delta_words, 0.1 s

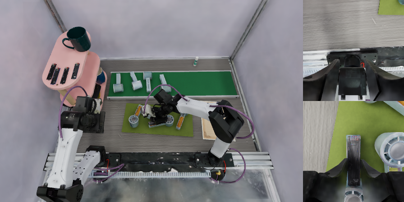R 11 901 375, -57 81 -11, -18 1 98, 22. L -282 780 283, 2 94 34, 100 0 -5, 46. Camera 966, -2 87 49, 100 2 0

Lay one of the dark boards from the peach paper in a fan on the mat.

R right 1 down 4 near 1 tipaway 0 close 14 L right 0 tipaway 0
